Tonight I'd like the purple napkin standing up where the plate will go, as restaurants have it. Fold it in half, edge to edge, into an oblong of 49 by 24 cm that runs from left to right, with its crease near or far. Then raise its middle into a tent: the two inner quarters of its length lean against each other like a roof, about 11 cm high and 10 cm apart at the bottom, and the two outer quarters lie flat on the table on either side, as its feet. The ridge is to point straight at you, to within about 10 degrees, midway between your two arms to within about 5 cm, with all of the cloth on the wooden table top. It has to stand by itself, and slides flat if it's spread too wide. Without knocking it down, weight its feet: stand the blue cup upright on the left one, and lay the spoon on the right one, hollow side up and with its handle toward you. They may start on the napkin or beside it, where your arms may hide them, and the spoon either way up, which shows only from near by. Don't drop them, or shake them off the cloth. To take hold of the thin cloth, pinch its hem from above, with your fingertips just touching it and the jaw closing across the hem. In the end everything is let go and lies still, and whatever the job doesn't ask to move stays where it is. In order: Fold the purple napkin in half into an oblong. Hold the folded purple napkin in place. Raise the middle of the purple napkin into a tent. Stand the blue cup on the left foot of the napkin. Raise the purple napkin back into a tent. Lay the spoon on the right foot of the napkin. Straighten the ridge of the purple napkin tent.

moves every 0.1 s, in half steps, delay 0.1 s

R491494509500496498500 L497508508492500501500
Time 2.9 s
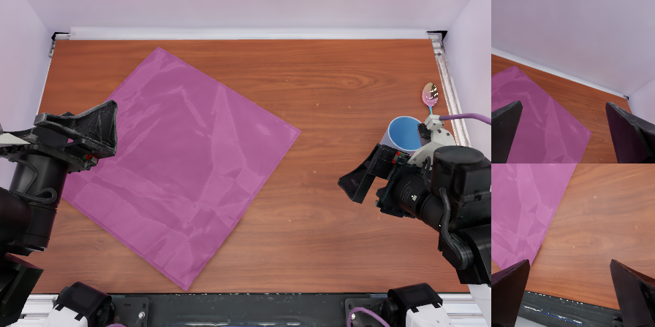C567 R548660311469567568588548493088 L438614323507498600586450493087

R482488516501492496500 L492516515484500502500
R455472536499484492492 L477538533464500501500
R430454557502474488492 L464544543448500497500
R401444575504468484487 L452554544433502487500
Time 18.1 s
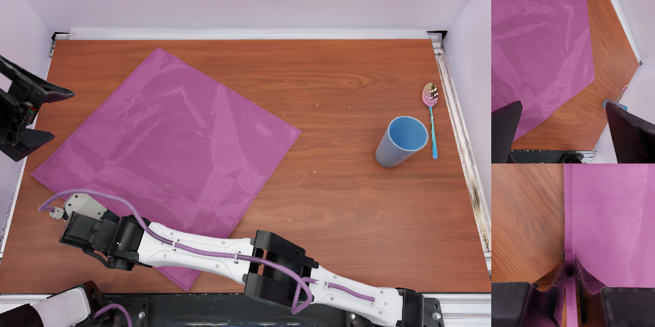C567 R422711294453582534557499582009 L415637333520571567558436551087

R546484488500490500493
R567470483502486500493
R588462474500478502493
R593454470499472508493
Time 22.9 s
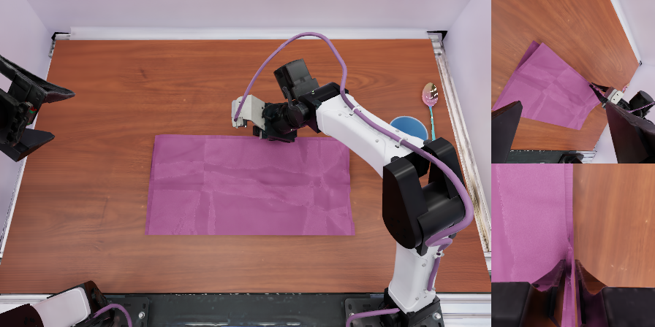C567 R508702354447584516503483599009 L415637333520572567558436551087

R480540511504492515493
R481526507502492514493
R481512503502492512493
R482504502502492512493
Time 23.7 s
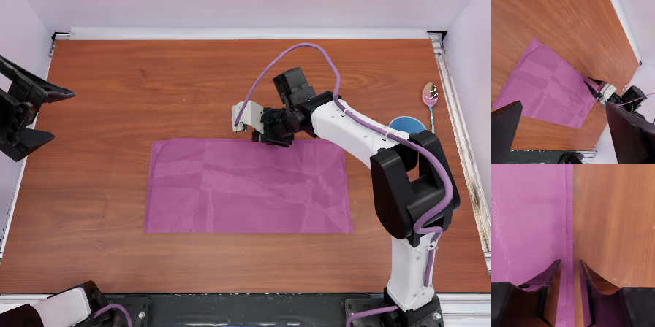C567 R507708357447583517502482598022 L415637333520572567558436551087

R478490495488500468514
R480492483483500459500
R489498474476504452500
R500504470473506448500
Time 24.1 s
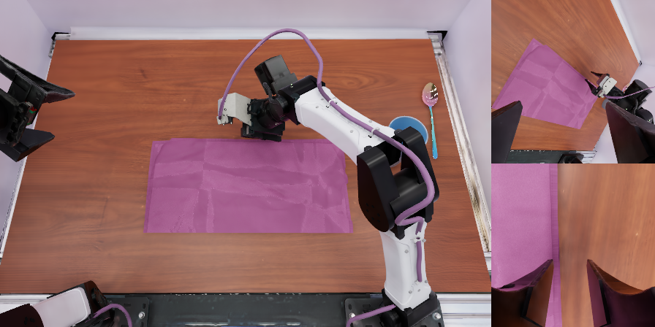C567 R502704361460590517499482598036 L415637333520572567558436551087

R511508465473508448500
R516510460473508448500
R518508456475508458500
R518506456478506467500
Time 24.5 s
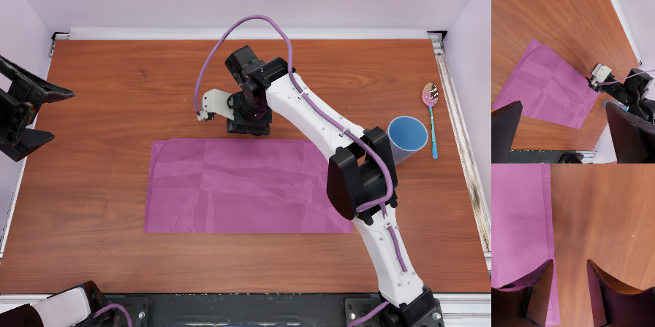C567 R500703362481597513499487599036 L415637333520572567558436551087

R522506455479504477500
R517502462484504486500
R510504469487502492500
R504504474488500496500
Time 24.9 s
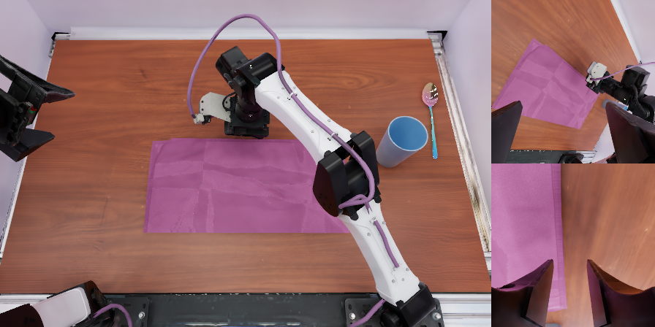C567 R503704359490599508500492600036 L415637333520572567558436551087

R497504477490500499500
R494504483494500501500
R493504489
R493504491
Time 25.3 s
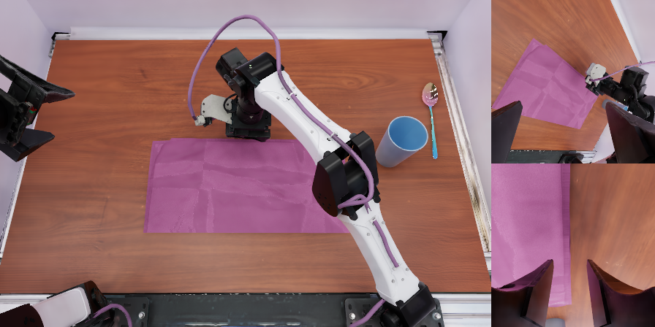C567 R504703358492600505500495600036 L415637333520572567558436551087

R495504493
R497502495
R496498501
R495496503
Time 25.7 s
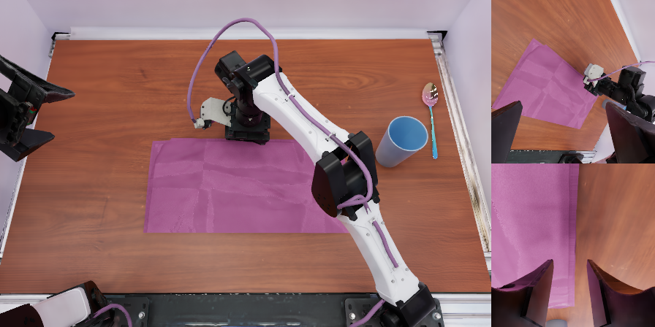C567 R504705356492600503500497600036 L415637333520572567558436551087

R495494505
R497494506
R497490508
R497490506
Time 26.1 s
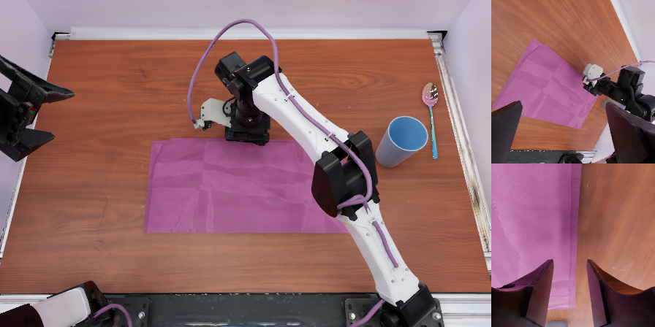C567 R503705356492600503500497600036 L415637333520572567558436551087

R499490504
R499492504
R500492502
R500492502
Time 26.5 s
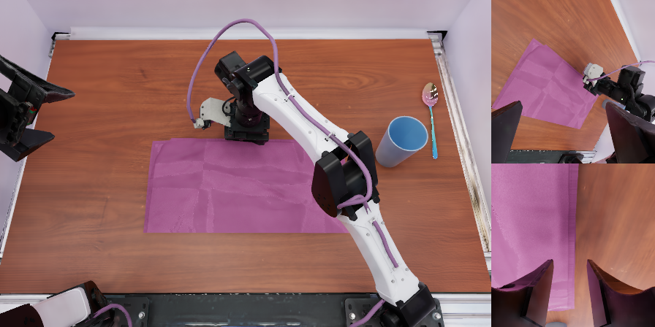C567 R503705357491600504500496600036 L415637333520572567558436551087

R502492502
R500492502
R500492502
R500492502
R500492502
R500492502 L495510505497502504500
R502492502 L490522513497504508500
R502494502 L482554528493510519489
R502496500 L474582541492518529489
L474614555490528541479
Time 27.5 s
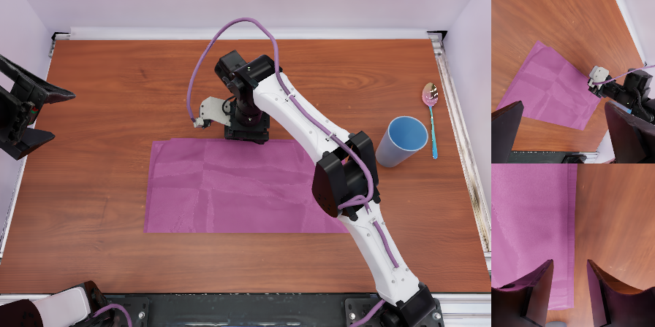C567 R503704357491599504500496600036 L412643336518575564561441552077

L479632564489538549486
L499638564492550555478
L514636562494558558487
R502504500 L539628554498564556481
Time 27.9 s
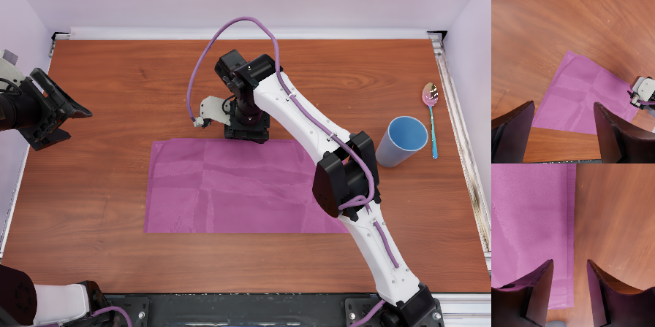C567 R503704357490599505500495600036 L412666343515584551581460542052

R502504500 L558622548501568555489
L578614537503572553488
R502504500 L589608530503574551495
R502504500 L588592520504570545500
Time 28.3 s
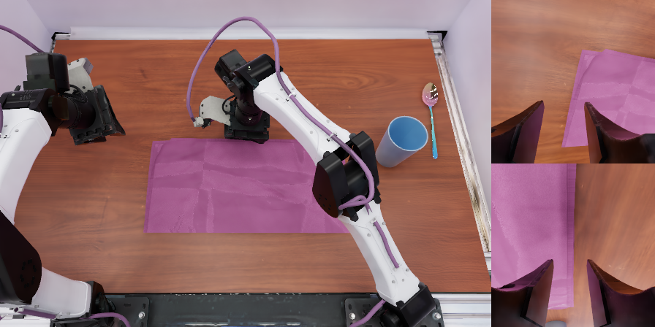C567 R503704357490599505500495600036 L425686348513590542598481510038

L581580515507564539500
L557556510506548531500
L539538509507536523500
L517516510508520515500
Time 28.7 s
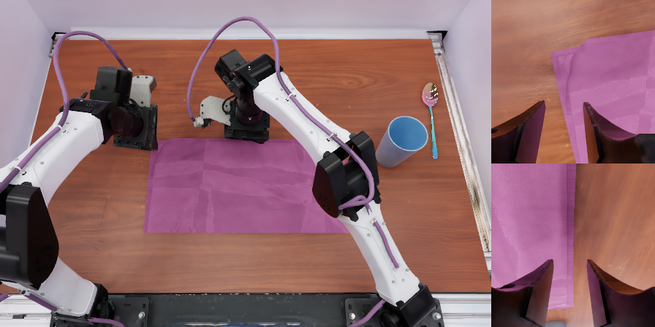C567 R503704357490599505500495600036 L438698348512592538598495481038

L503506508507510511500
L499502504503506506500
L500500502503504506500
hold
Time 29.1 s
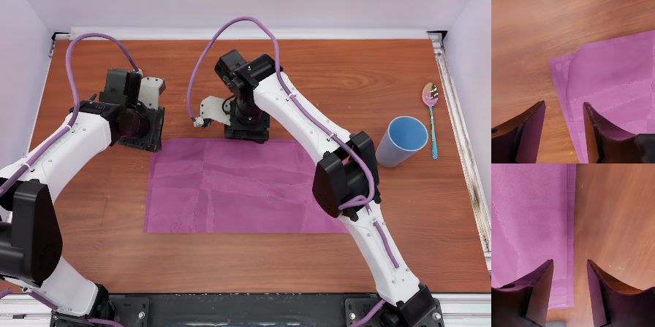C567 R503704357490599505500495600036 L439698349511591540597498477038

hold
hold
hold
hold
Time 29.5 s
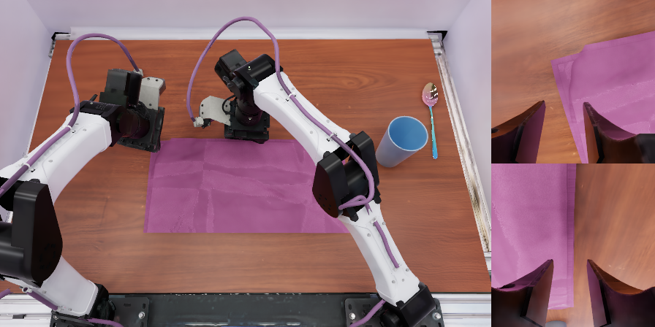C567 R503704357490599505500495600036 L438699349509591540597500477038

hold
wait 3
L502504500
L504508499
L504510499
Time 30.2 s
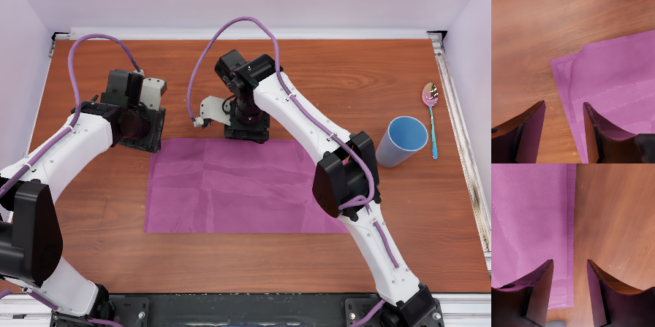C567 R503704357490599505500495600036 L438699349509591540597501476038

L506512499500500498492
L506514501500498498492
L504514501500498498494
L506516501
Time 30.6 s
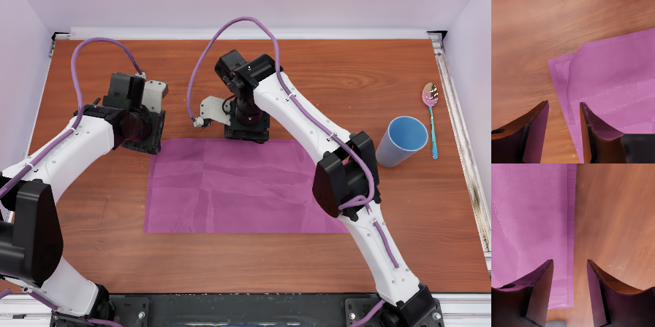C567 R503704357491599505500495600036 L439701348509591541597501476030

L506518499
L506518499
L506520499498498500495
L504522501498496500495
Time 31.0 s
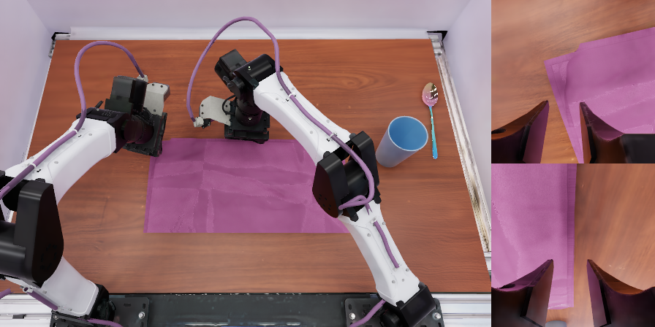C567 R503704357491599505500495600036 L439702348510591541597501475029

L504518501
L502520500
L502522500
L502518502
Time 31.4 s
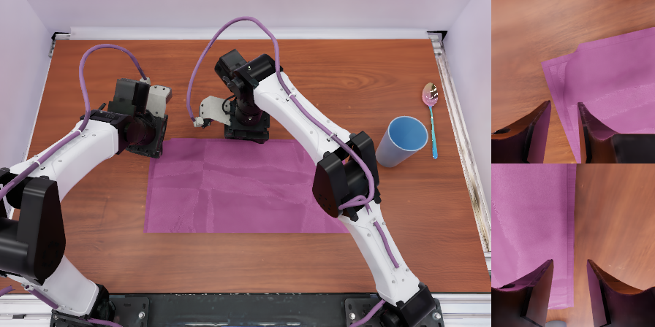C567 R503704357491599505500495600036 L440704348509591541597501475026

L502520500
L502518502
L502520502
L502522500
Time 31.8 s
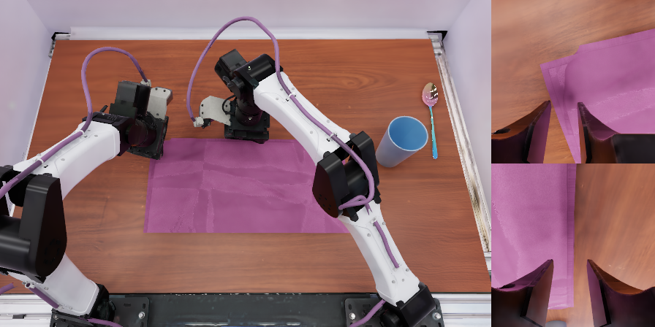C567 R503704357491599505500495600036 L440706348509591541597502475026

L502522500
L502522500
L502520502
L502520502
